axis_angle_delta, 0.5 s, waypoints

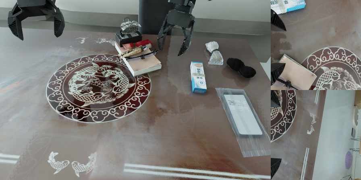R 472 -337 191, 78 23 -58, 28 -96 0, 94. L 332 57 86, 42 -18 -89, -41 -91 0, 66. Camera 893 -14 493, -66 -7 -75, -11 99 1

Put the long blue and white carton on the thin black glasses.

left position: 1.6 11.5 -2.7; rotation: -0.01 -0.03 1.00 23.5
